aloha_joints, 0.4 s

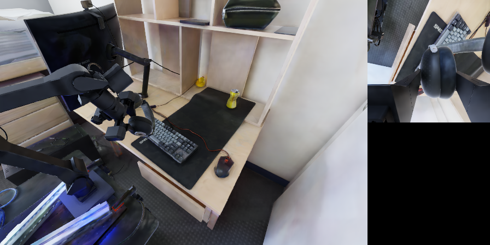R joints -18 65 67 -68 -5 -135, 243 -61 236, 42 -3 -91, 80 48 36, 44. Camera -6 -467 618, 63 42 -65, 56 -83 0
[-0.309, 1.134, 1.173, -1.186, -0.096, -2.354, 0.52]

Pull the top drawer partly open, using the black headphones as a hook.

[-0.390, 1.336, 1.260, -0.824, -0.139, -1.619, 0.02]
